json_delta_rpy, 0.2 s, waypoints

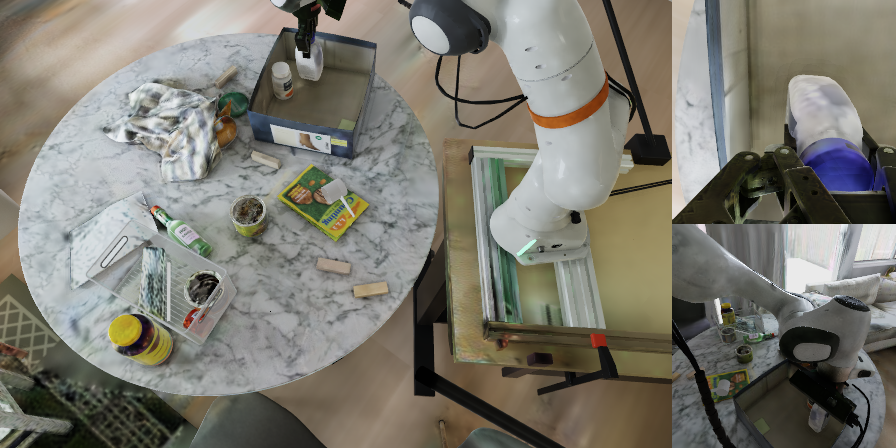R 529 -446 125, -1 1 -100, 15 99 1, 44. Camera 395 498 992, 3 -45 -89, -100 -7 0

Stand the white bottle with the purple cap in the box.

{"arm": {"position": {"x": 10.3, "y": -1.2, "z": -7.0}, "rotation": {"roll": -0.3, "pitch": -0.9, "yaw": 0.0}, "grip": 0.04}}
